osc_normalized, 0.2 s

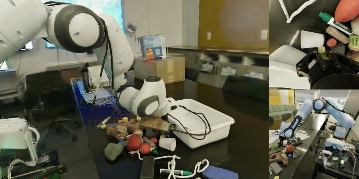R 684 249 26, 24 19 -95, -61 79 0, 34. Camera 268 -431 528, 36 89 -30, 92 -39 -7

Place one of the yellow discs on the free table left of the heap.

[-0.053, -0.042, 0.223, 0.000, 0.000, 0.000, 0.99]
